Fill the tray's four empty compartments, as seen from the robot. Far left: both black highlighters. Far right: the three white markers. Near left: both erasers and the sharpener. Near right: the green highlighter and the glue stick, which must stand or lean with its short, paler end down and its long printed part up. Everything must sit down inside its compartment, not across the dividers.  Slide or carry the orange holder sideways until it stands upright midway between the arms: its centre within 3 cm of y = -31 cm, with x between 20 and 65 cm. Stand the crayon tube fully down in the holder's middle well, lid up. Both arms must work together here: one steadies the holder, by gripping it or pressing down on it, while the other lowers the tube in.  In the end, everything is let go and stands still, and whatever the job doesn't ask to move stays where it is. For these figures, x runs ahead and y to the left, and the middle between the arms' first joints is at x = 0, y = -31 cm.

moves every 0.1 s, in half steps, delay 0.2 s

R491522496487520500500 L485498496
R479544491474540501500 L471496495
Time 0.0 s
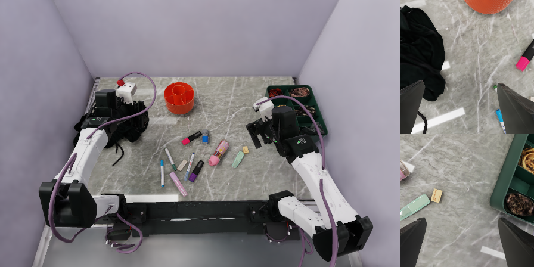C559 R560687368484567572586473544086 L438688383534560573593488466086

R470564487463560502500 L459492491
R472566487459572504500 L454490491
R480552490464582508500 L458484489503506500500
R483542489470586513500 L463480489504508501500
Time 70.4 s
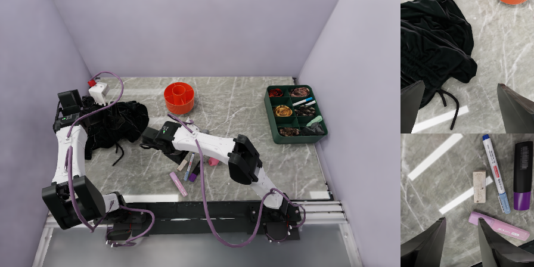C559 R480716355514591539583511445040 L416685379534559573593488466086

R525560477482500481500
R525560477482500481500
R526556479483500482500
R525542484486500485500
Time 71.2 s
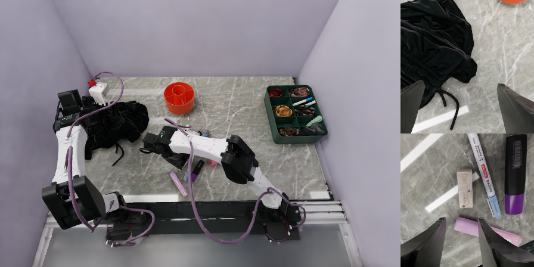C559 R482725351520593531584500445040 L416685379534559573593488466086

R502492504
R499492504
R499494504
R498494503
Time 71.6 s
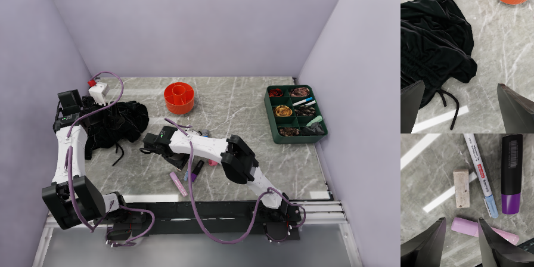C559 R483725351521593530584499445040 L416685379534559573593488466086

R498494503
R498494503
R498494503
R498494503
R498494503
R498494503
R498494503
R498494503
R499494502
R500516503
R502532504502498504500
R502536504
R498538506502496504500
R490530507505496506500
R491530506504496505500
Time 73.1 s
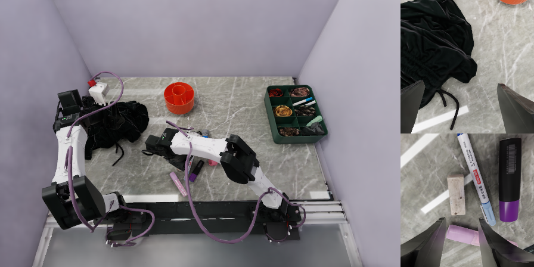C559 R484729351521593530584498446040 L416685379534559573593488466086

R495524504
R495520506
R496520505
R498522503
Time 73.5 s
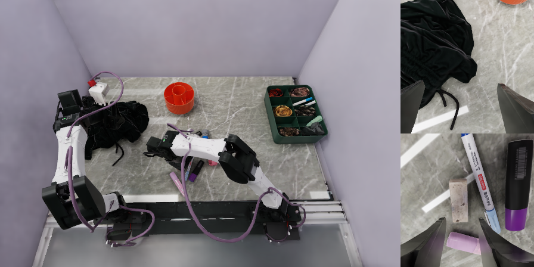C559 R483733351519593531585500447040 L416685379534559573593488466086

R499520502
R499522502
R500526500
R502524501
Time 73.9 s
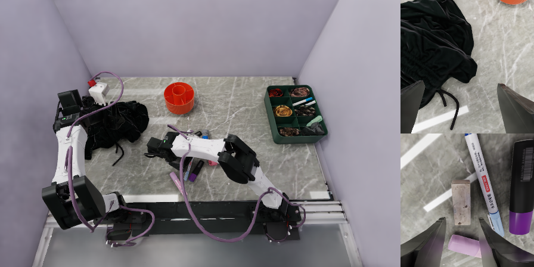C559 R483734352518593532585501447040 L416685379534559573593488466086

R503522500
R504518501
R503518500
R504518501
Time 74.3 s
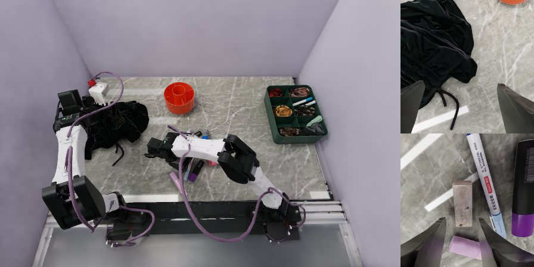C559 R482735352517593532585502447040 L416685379534559573593488466086

R506518499
R506516499
R504514501
R502510501
R502510501
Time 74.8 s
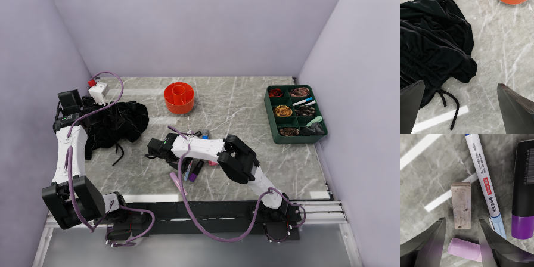C559 R483736352518593532585502447040 L416685379534559573593488466086

R502510501
R503508500
R503508500
hold
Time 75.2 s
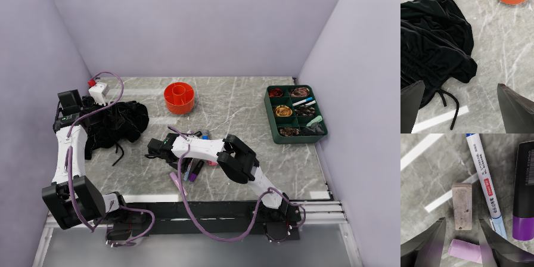C559 R483737352518593532585502447040 L416685379534559573593488466086

hold
hold
hold
R500500500500502500460
R500500500500502500460
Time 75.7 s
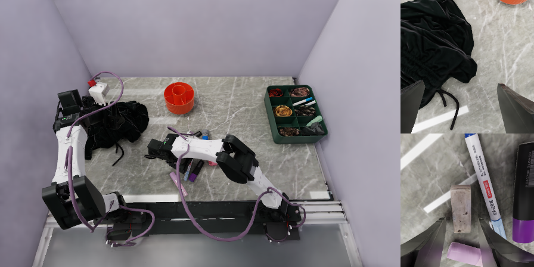C559 R483737352518593532585501447040 L416685379534559573593488466086

R500500500500500500474
R500500500500500500481
R500500500500500500481
R500500500500500500481
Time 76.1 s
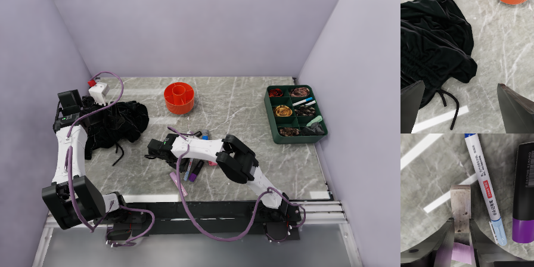C559 R483737352519593532585501447019 L416685379534559573593488466086

R500480500
R500458500
R500424500
R499392502
R495402504
R502428501
R508454496
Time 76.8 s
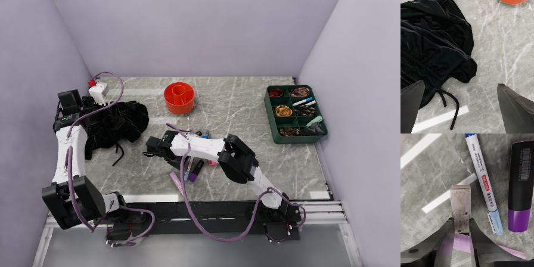C559 R482729352519593532585501447019 L416685379534559573593488466086

R505460496
R498462499502500507490
R496462502502502507490
R493462502504502508490
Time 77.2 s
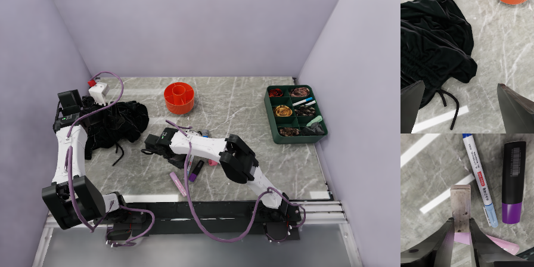C559 R484728352522593531585497447019 L416685379534559573593488466086

R493464502504502508490
R493474502502500507490
R496486502
hold
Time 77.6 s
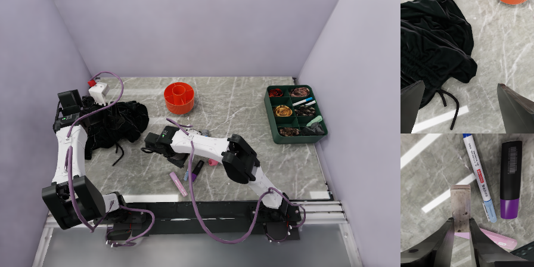C559 R483724352519593532585501447020 L416685379534559573593488466086

R498508499
R500508500
R500508500
R500508500
R498508499
R498508499
R500508500
R500508500
R500508500
R498508499
R500508500
R500508500
R500508500
R498506499
R498506499
hold
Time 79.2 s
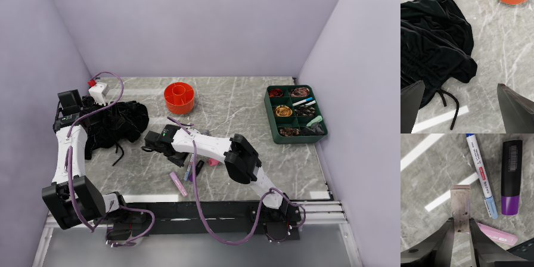C559 R483723352519593532585501447020 L416685379534559573593488466086

hold
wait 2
R529490512498508503490
R561482526498516503490
R607470541494526505490
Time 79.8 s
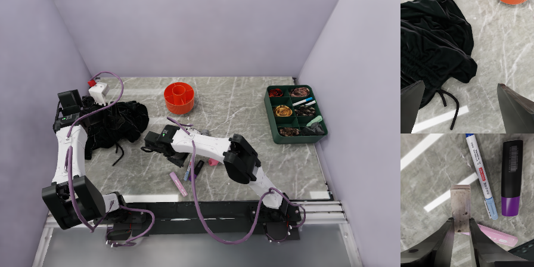C559 R483724352519593532585501447020 L416685379534559573593488466086

R641448552494532508490
R650432556494536515490
R650430554495534516490
R648444550494532515490
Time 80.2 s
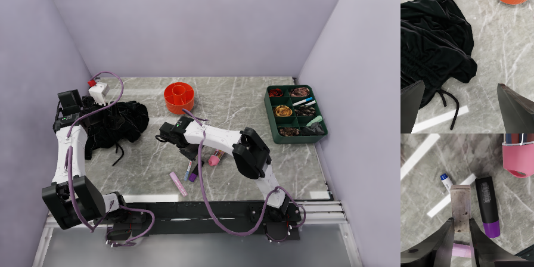C559 R503721362524594526574499433020 L416685379534559573593488466086

R650458544490530513490
R651466542489530512490
R650466541490530513490
R649468542490528513490
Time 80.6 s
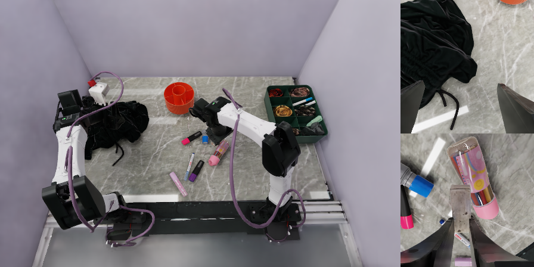C559 R529713373524595519558502418020 L416685379534559573593488466086

R648468540492528514490
R647474538490526513490
R644472539492526514490
R641470546496524515490
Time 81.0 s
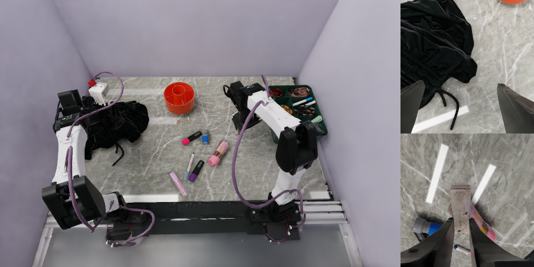C559 R556710383523597510538501408020 L416685379534559573593488466086

R637478554496524515490
R637494554494524515490
R636502553491526516490
R621504546492522517490
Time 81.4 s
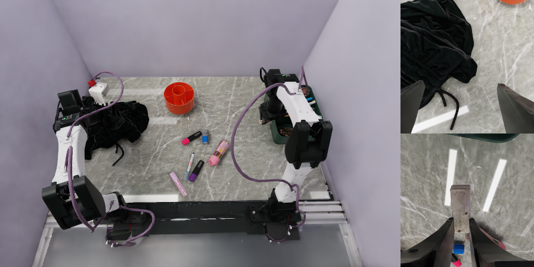C559 R583706393519598507519504402020 L416685379534559573593488466086

R604500541495520516490
R572514527495510514490
R544526518494502511490
R514544505496496509490
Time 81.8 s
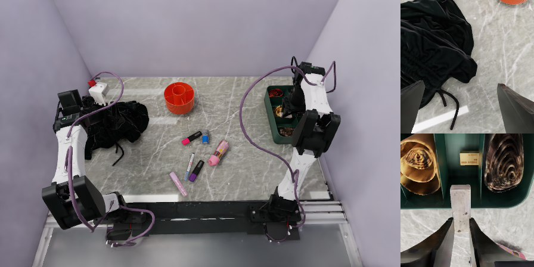C559 R606708402516599504503503400020 L416685379534559573593488466086

R500554503497494508490
R496558502501494506490
R494564501501496506490
R496558502501498506490
